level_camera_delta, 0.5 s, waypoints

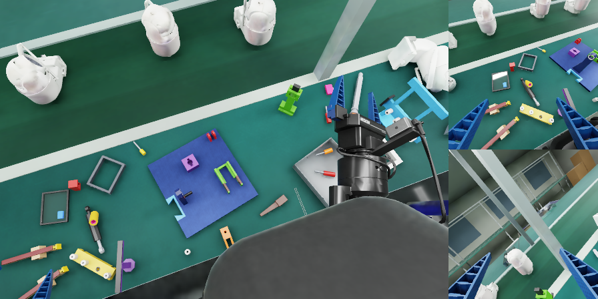R 280 569 334, 8 -5 100, 82 57 -4, 101. L -393 641 -32, 7 59 81, 100 -2 -7, 101. Camera 878, 0 94 33, 100 0 0

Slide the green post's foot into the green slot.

R421671573443509500500
